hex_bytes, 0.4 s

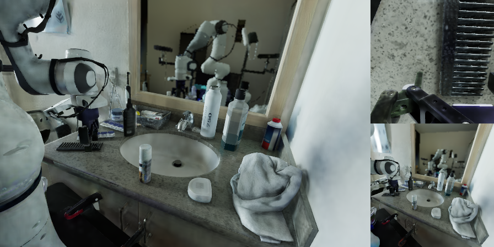R -328 378 618, 4 100 -2, -18 3 98, 85. Camera 389, 4 38 93, 100 -10 0

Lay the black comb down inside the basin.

8058087FB800800800080
